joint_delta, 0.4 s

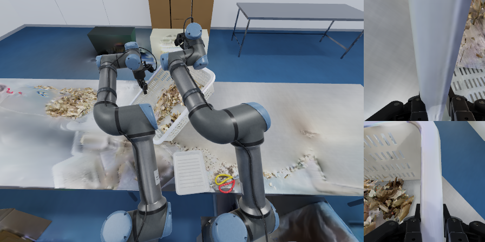R joints -69 -128 -45 -60 81 -30, 891 -54 405, 61 6 -79, 59 -70 40, 25. L joints -76 -141 -31 -104 86 67, 801 246 216, -10 -9 -99, -81 -57 13, 25. Camera -67 -30 923, 65 1 -76, 2 -100 1

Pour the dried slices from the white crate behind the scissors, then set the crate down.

R483488534496505455475 L488506490517477469476
